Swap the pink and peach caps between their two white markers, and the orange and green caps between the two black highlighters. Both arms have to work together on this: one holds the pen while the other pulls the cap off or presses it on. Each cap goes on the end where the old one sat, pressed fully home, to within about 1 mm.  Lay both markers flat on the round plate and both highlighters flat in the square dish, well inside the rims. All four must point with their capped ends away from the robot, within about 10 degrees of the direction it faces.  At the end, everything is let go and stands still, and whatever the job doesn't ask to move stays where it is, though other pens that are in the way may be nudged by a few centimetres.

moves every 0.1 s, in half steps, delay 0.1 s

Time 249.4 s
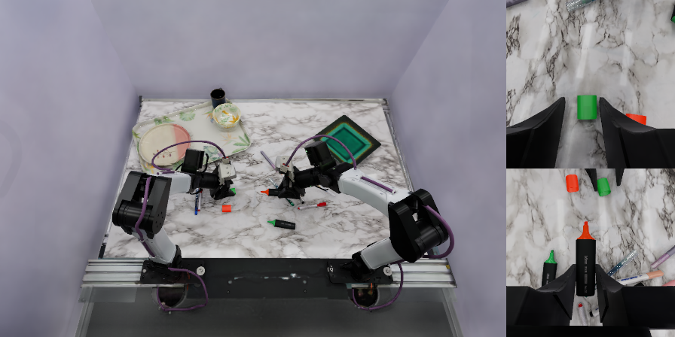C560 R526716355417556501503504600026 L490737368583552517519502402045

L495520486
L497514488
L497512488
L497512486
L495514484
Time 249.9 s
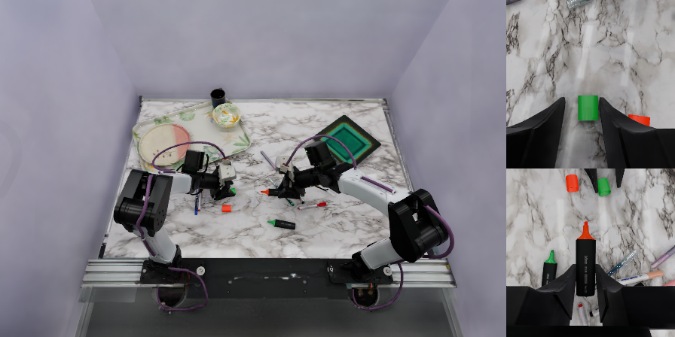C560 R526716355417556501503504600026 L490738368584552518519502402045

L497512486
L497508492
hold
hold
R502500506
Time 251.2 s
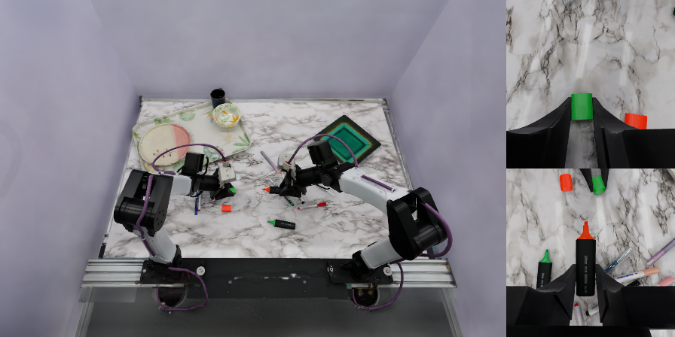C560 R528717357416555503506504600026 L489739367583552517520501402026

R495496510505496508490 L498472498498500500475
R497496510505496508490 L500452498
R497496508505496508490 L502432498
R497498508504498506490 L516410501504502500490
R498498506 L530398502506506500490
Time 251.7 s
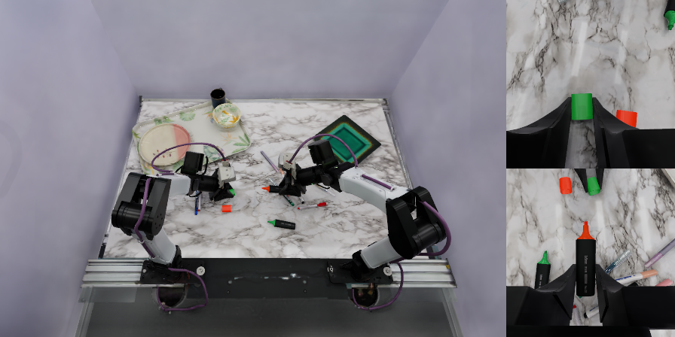C560 R527717358415552503505503600026 L489735365583554516520498402026

L552402492506510498490
L561414483502512500490
L549436484500508500490
L545446489500506500490
L540452495504504498490
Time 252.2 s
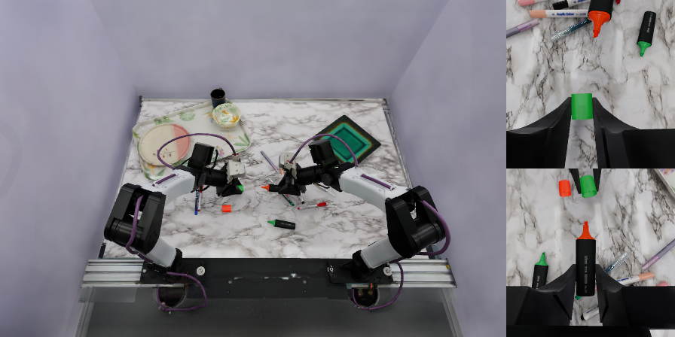C560 R527716359414551503504501600026 L498725362584554509512498401026

L542454497506504498490
L540452501508504497490
L531452510510502495490
L527452514512502495490
L525456514510500495490
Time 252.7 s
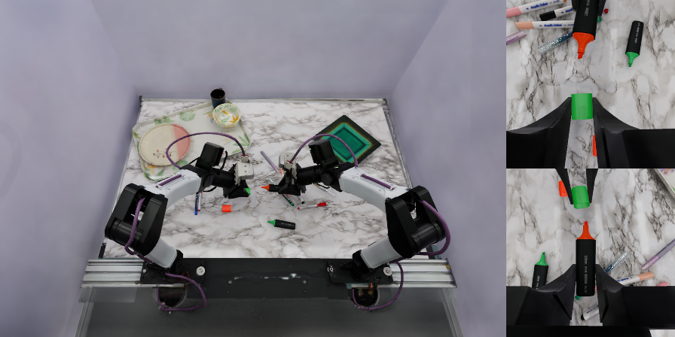C560 R527716359414551503504501600026 L504723358583555505509495401026

L527456514512502495490
L529456514512502495490
L527458516512502495490
L525460516512500495490
L525462518512500495490
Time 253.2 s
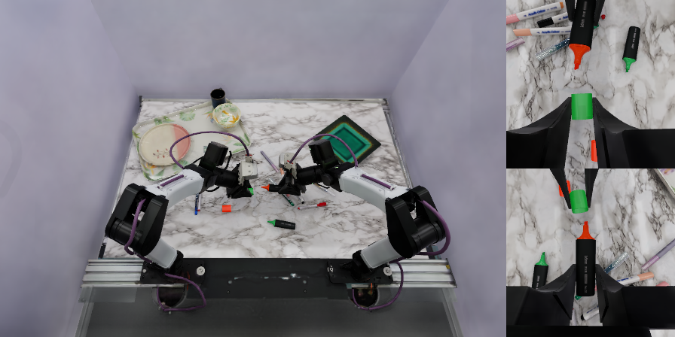C560 R527716359414551503504501600026 L507722358583555504508496400026

L519464519512500495490
L518464521512500493490
L516464523512500493490
L514464521512500493490
L514464521512500493490
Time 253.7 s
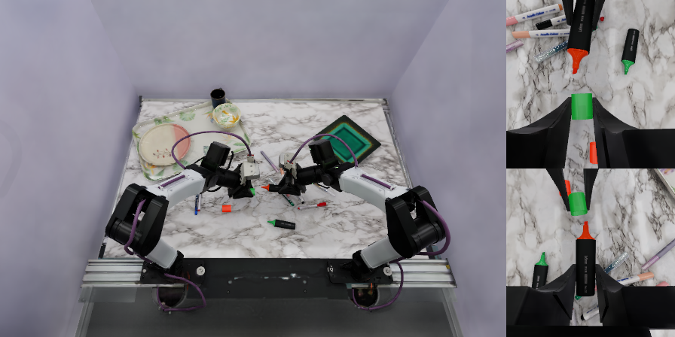C560 R527716359414551503504501600026 L508722357583556504508495400026

L514466521512500493490
L513468519512500493490
L509478511508500495490
L504486504
L502492500
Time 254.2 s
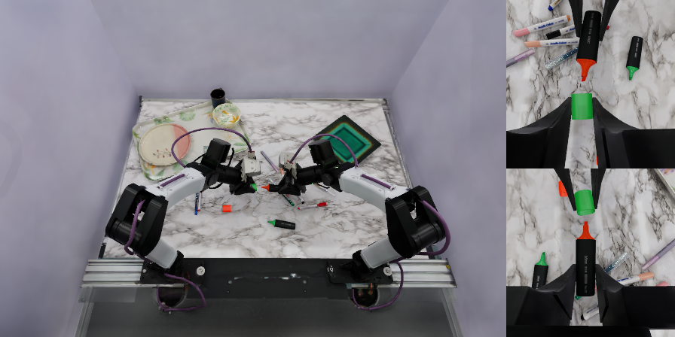C560 R527716359414551503504501600026 L509718360584554506508499400026

L500492500
L500494500
L500494500
hold
hold
hold
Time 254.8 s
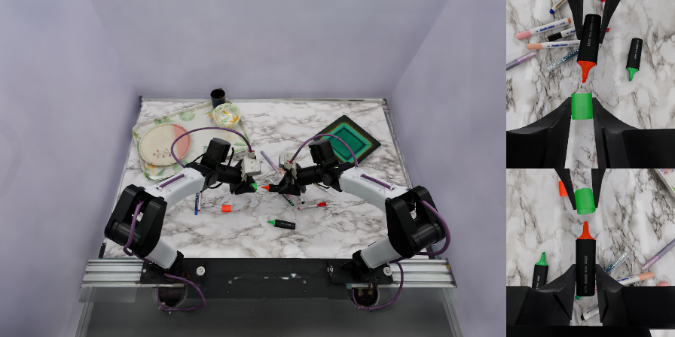C560 R527716358414551503504501600026 L510717360585553507508500400026

hold
R498500498 L504500496
L506500494500504500490
R496500496502498500490 L507500491
R494500494 L508502493
R491498493500496500490 L505502492
R491498493 L505502492500504500490
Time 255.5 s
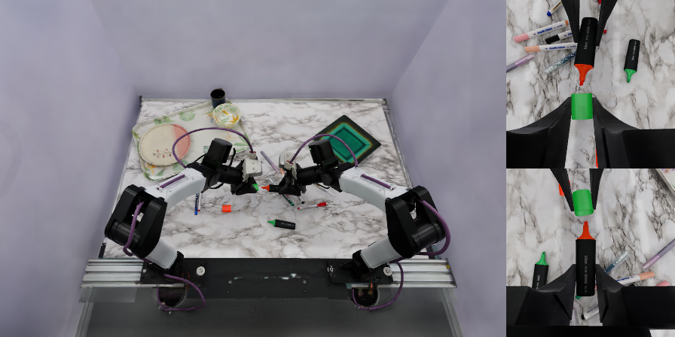C560 R527717358414551503504502600026 L511717359585553506507500400026

R489498491 L505502492
R487496491502494500490 L505504492
R485496489502494500490 L505504492500504500490
R485496489502494500490 L505504492
R487496491 L502504494
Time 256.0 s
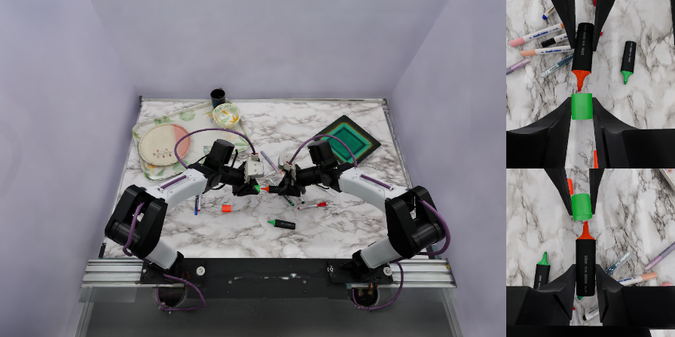C560 R527717357414552502503502600026 L512717358585553504505500400026

R489496493 L502504496
R490496495 L500504496
R490496495 L500504496
R490494495 L500504496
R492494495 L500504496
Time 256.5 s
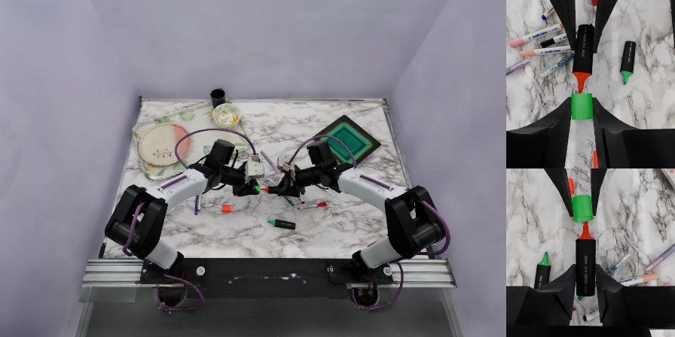C560 R526717357415553502503502600026 L513717358585553504505500400026

R492494495 L500504496
R492492497 L500502496
R494492496 L502502496
R494492496 L502502496
R494492496
R494492498
R494492498
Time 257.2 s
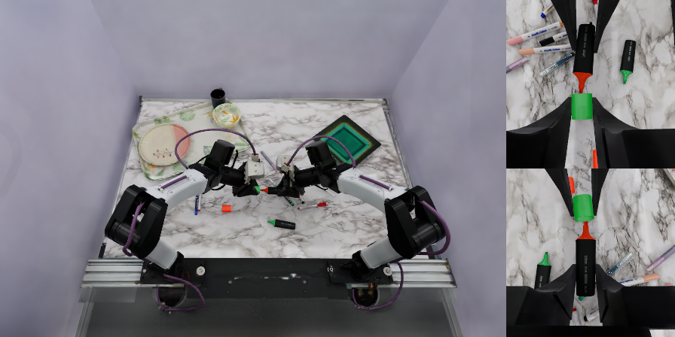C560 R526718357415553501502502600026 L512718357584553504505500400026

R496492500
R496492502
R496492502
R496492502
R496492502 L500500502
R496492502 L498504504498500500490
R494492498 L502504500
R490492495502496504490 L506502498498504500490
R490492495502496504490 L506502498
R492492497502496504490 L506502498
R492492497502496504490 L506502498
R492492497502496504490 L504502498
R492492497 L504502498
R492492497502496504490 L504502498
R492492497 L504502498
R492492499 L506502500
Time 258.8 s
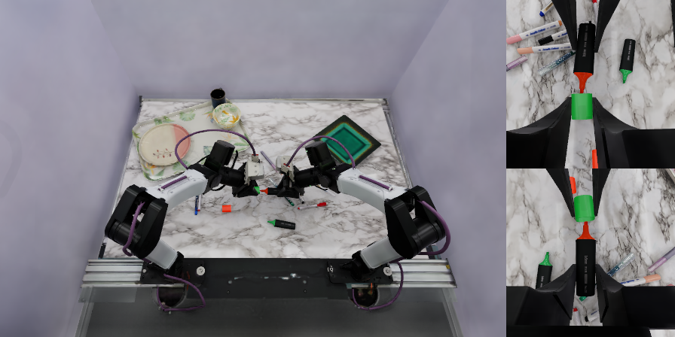C560 R525717355415552499500502600026 L513718357585553503504499400026

R507502512 L496504504
R515506517502508494490 L489506509500494504490
R513506517502508494490 L489506509500494504490
R511506515502508494490 L489506509500494504490
R511506513502506496490 L490506507500494504490
R511506511502506496490 L492506505
R509506511502506496490 L492506505
R507506508502504496490 L494506500
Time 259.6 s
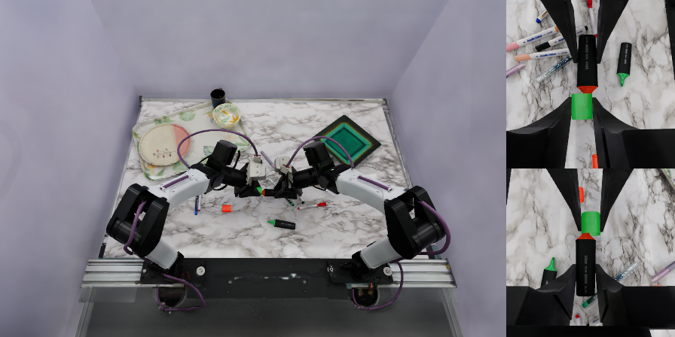C560 R523716354413550497497502600026 L514717356585553501502500400026

R504504506 L494504498
R504504504 L496504496
L498502496
R498500496 L498502496
R498500494 L498502496
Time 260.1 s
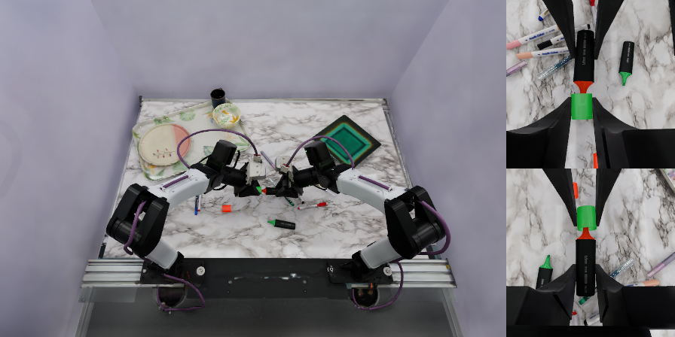C560 R524717356414551500500501600026 L514718357585553502503500400026

R498500494 L498502496
R498500494
R498500494
R500500496 L498498498
L498494498502500498490
L498494500
R498500496 L498494500
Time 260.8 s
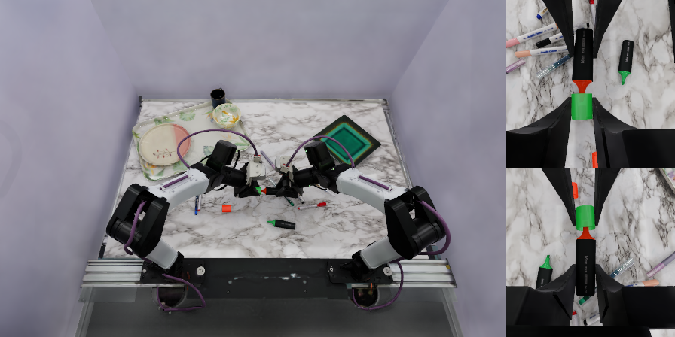C560 R524717356414552500500501600026 L513718356584554502503500400026

R498500496 L498492500
L500492500
L500492500
L500494500
L500496502
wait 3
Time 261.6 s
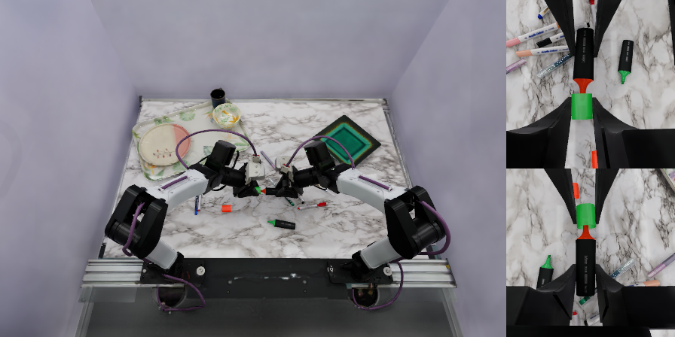C560 R524716356414551499499501600026 L513718357584553503503500400026

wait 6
L502502496
R500502498 L504504496498502500490
R498502498 L504504494
R498500496 L505504492
R498500496 L505504492
R496500496 L505504492
R496500494500498500490 L505504492498504500490
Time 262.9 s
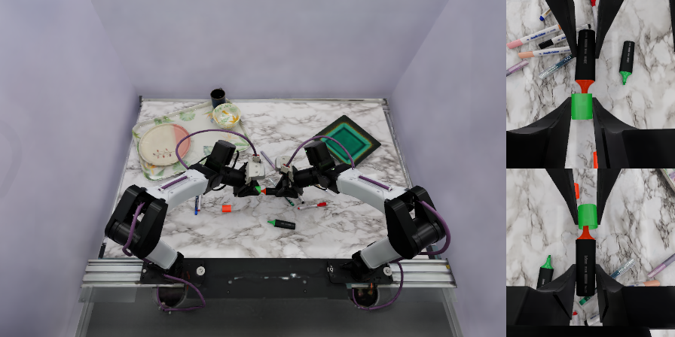C560 R524716356414551499499501600026 L513717357585553503503501400026

R496500494 L507504489
R496500494 L507504489
R496502494 L507504489
R496500494 L507504489
R496500494 L507504489
R498500496 L507504489
L505504492
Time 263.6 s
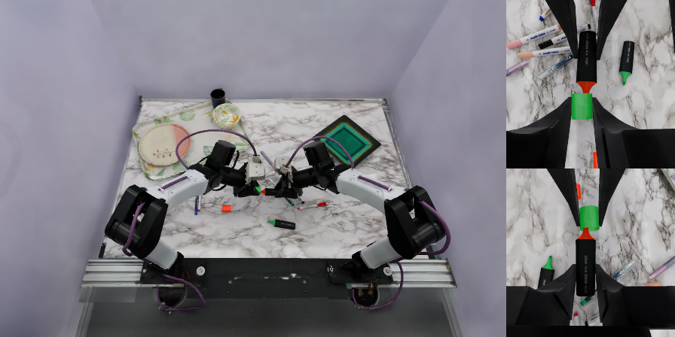C560 R524716355414551498498501600026 L513717357585553503503501400026

L504504494
L504502494
L504502494
L504502494
L502502496
L502502496
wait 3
L502502496
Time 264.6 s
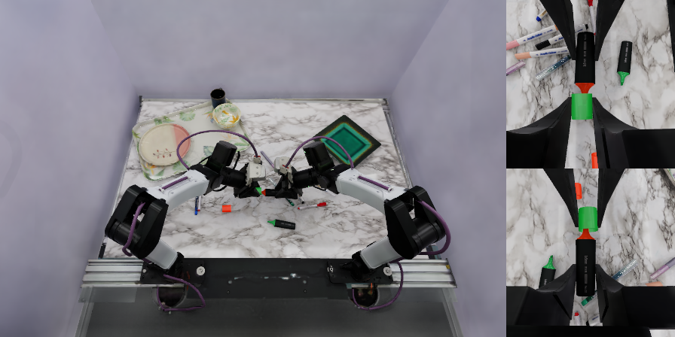C560 R524717355414552498498502600026 L514718356585553502502500400026

L502502498
L502502498498500500490
hold
L498504498
L498504498
L498504496
L500506496498500502490
